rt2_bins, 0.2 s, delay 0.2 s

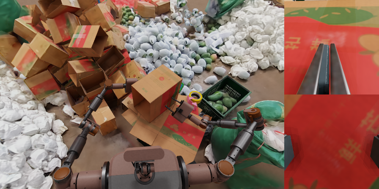R 498 -222 911, 56 78 27, 53 -59 61, 70. L 683 -55 901, 13 -98 -18, 2 -18 98, 0. Camera -119 12 1940, 56 -3 -83, -6 -100 -1

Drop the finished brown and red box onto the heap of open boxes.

0 125 126 129 128 128 128 27 131 130 130 128 128 128 222
